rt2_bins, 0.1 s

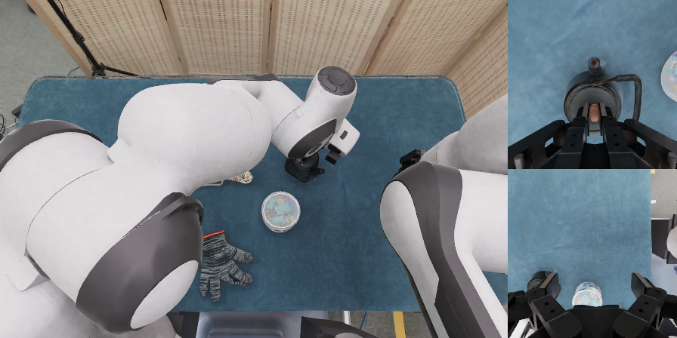R 325 -248 299, -1 1 -100, -100 0 1, 85. L 500 -103 85, 0 0 -100, -87 49 0, 10. Camera 154 1 858, 35 4 -94, 12 -99 0

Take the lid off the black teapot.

0 128 128 128 128 128 128 0 127 129 131 128 128 128 255
